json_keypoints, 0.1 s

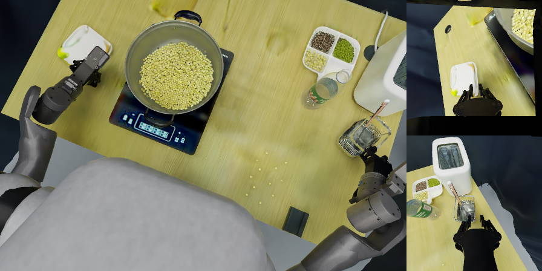R 367 -418 135, 67 -29 -68, -40 -92 0, 28. L 328 433 63, 66 18 -73, -26 -85 -45, 19. Camera 133 -8 887, 14 6 -99, 37 -93 0
{"right": {"points": [286.9, -383.0, 217.1, 376.8, -396.1, 135.1, 357.7, -440.0, 135.2]}, "left": {"points": [248.4, 410.6, 150.1, 323.0, 416.1, 54.4, 333.0, 449.0, 71.8]}}

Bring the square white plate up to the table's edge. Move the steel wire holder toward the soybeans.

{"right": {"points": [302.5, -390.2, 200.9, 392.3, -403.6, 118.9, 373.4, -447.3, 119.1]}, "left": {"points": [260.0, 413.7, 131.1, 334.7, 419.1, 35.4, 344.8, 451.9, 52.8]}}
